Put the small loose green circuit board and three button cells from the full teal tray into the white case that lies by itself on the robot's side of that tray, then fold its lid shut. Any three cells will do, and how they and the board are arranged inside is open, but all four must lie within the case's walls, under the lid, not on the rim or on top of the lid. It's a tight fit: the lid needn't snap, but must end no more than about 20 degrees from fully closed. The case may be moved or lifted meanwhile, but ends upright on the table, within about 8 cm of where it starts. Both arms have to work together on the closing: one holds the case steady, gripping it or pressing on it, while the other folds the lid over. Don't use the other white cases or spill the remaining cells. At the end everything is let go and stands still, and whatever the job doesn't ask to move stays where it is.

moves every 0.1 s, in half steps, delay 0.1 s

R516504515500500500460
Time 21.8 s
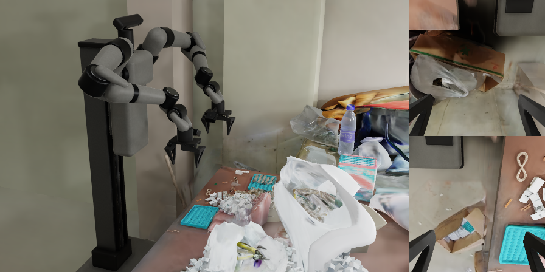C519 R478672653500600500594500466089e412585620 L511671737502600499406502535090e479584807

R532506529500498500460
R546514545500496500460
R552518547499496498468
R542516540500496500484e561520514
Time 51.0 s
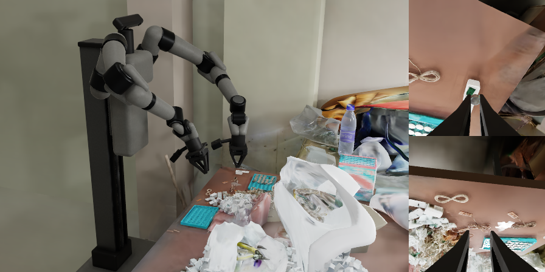C519 R498686669540591490526500597021e428584625 L530695702500600501498499600009e498601773

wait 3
L499498498
L495496498500502500500
L497498497
L499502498
L499506498
L499508496
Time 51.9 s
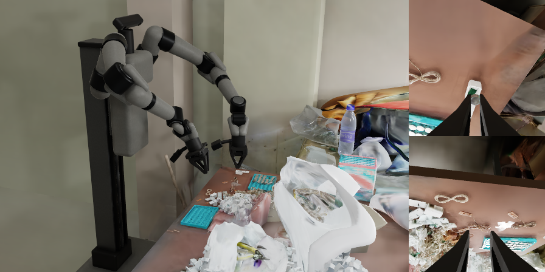C519 R498686669540591490526500597021e428584625 L530695701500600501499499600009e499601773

L501512497
L502510499
L501508497
L501508497
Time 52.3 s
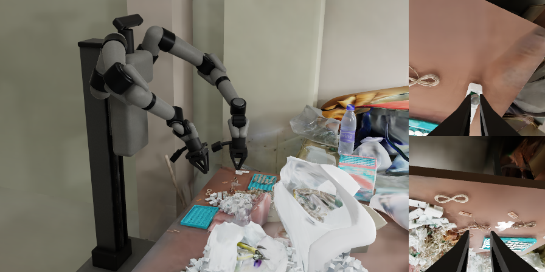C519 R498686669540591490526500597021e428584625 L530697701500600501499499600009e499602772

L501504497
L499502498
hold
hold
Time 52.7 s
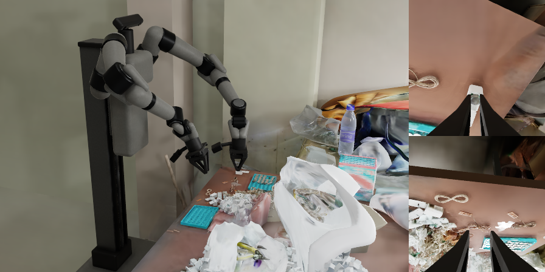C519 R498686669540591490526500597021e428584625 L530698701500600501499499600009e499603772

L499500498500502500514
L499500498500502500513
L499500498500500500508
hold
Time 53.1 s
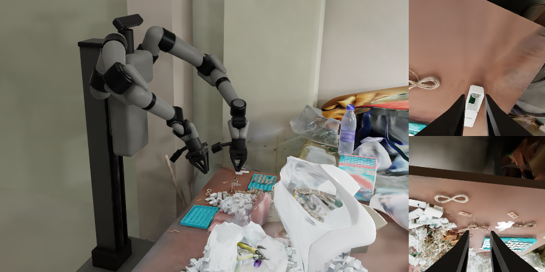C519 R498686669540591490526500597021e428584625 L530698701500600501500499600021e499603772

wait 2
L500490500
L500482500
L504476499500490500493
L507472495500482500493
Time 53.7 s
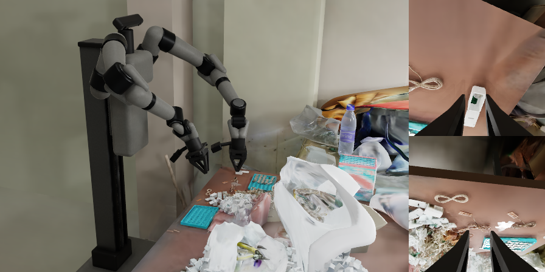C519 R498686669540591490526500597021e428584625 L529697700499600500499500600019e499603772

L521474494502470499500
L528476490502464499500
L527480481500464500500
L526484478500464500500
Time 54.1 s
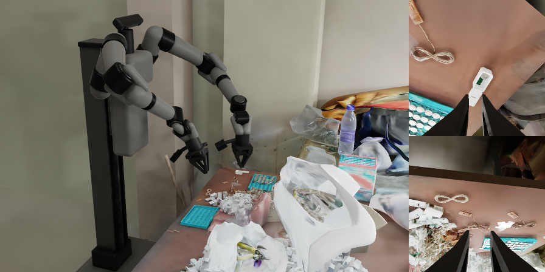C519 R498686669540591490526500597021e428584625 L535692698500600500474500597013e499602771

L526488471501464502500
L527492475501464502500
L527498480501462502500
L524500478501462502500
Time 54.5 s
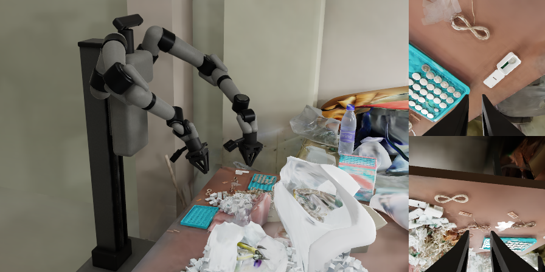C519 R498686669540591490526500597021e428584625 L542689693501600500450501586013e500603766

L525500476501464502500
L524500474501464504500
L524500474501464504500
L522502473501464502500
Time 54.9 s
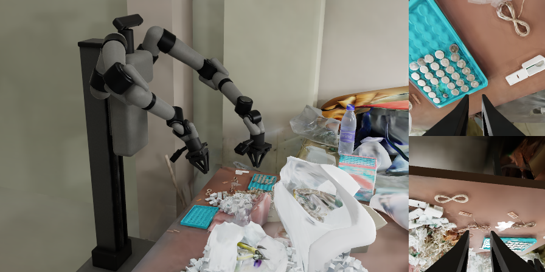C519 R498686669540591490526500597021e428584625 L549689688501600501428500570013e500606758

L522504473501464502500
L522504473499464503500
L524506474501464502500
L523508475501466502500
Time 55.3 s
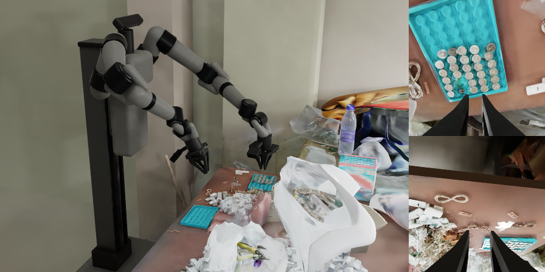C519 R498686669540591490526500597021e428584625 L555689684501600500414500551013e499608749

L509506479501480502500
L502508482499486503500
L507512489500482500500
L505510496500486500500
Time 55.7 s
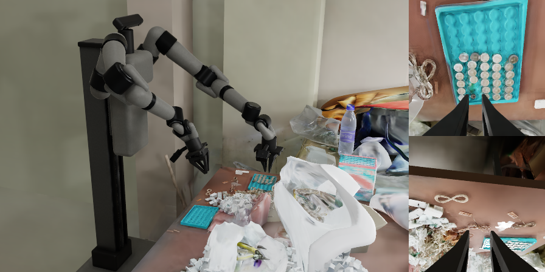C519 R498686669540591490526500597021e428584625 L558691681500600500406500534013e498609740

L498510494
L499510496
L501514502
L498512501
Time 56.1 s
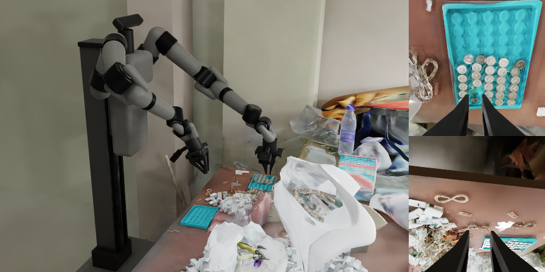C519 R498686669540591490526500597021e428584625 L558693681500600500405500531013e497610737

L499508498
L501508497
L499510498
L497510499
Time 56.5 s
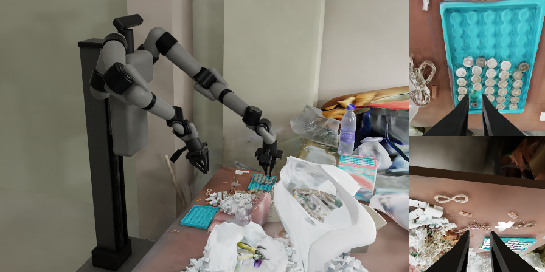C519 R498686669540591490526500597021e428584625 L558695681500600500405500531013e496610736

L499504498
hold
hold
hold
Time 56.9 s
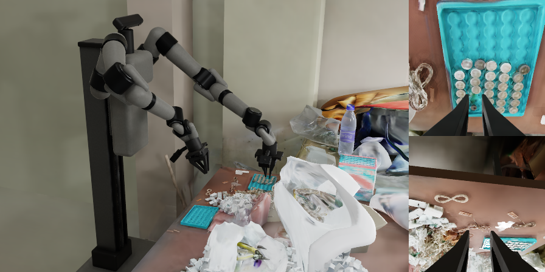C519 R498686669540591490526500597021e428584625 L558696680499600500405499532013e496611736

L500490500
L500482500
L493476505
L495474521
L494486534
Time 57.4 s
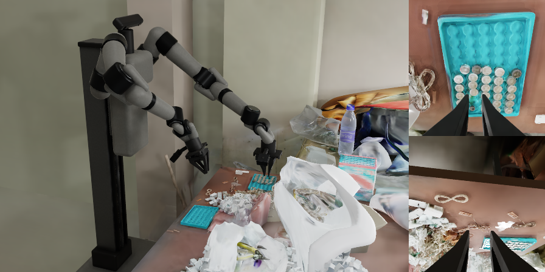C519 R498686669540591490526500597021e428584625 L556693679500600499406500533013e497610738

L494498534
L495502525
L496500512
L496500506
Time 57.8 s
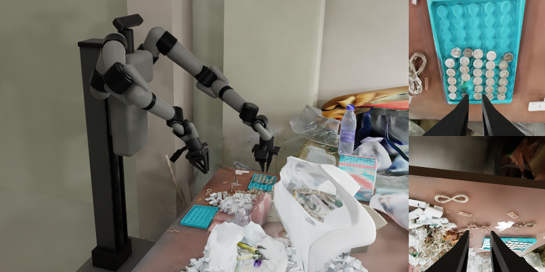C519 R498686669540591490526500597021e428584625 L556692683500600499405500533013e498610744

L497508503
L497512503
L499512503
L500512504
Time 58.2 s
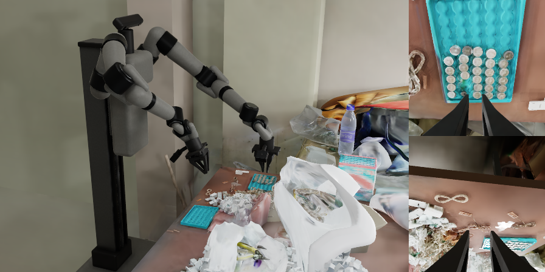C519 R498686669540591490526500597021e428584625 L556693685500600500405500532013e498611745

L499512503
L499512498
L499510498
L498508501
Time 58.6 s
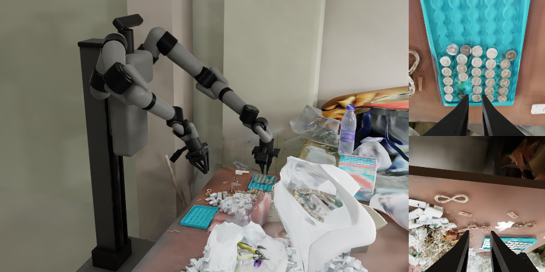C519 R498686669540591490526500597021e428584625 L556695685500600500405500532013e498611744

L497504499
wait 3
L500492500
L500482500
L504478511
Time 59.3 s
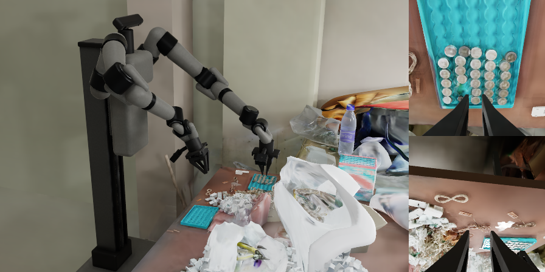C519 R498686669540591490526500597021e428584625 L555695684500600499405500532013e498611745

L506476523
L509488529
L502496518
L498506505
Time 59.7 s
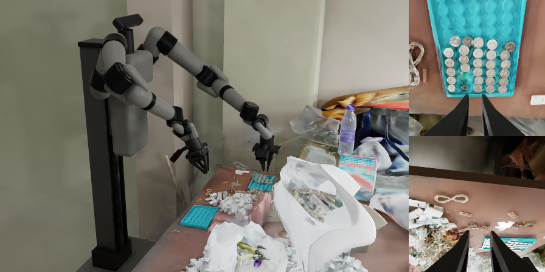C519 R498686669540591490526500597021e428584625 L557692686500600499405501532013e499610747

L496510501
L497512503
L496510501
L497510499
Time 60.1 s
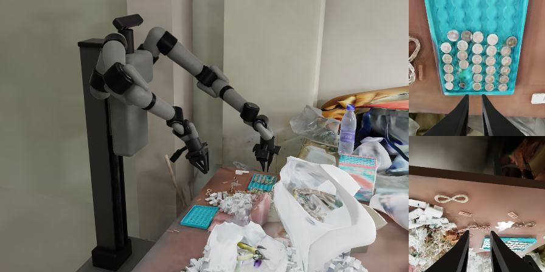C519 R498686669540591490526500597021e428584625 L557693688500600500405500532013e499611747

L500510500
L501510502
L500508500
L500504500
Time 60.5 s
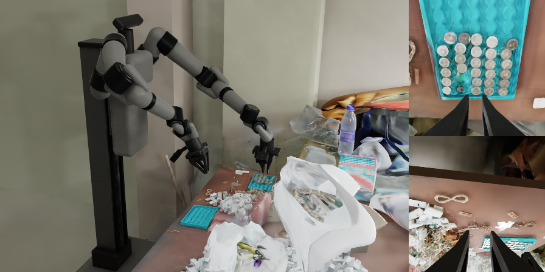C519 R498686669540591490526500597021e428584625 L557695688500600500405500532013e498611747

hold
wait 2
L500506500
L500512500
L498510501
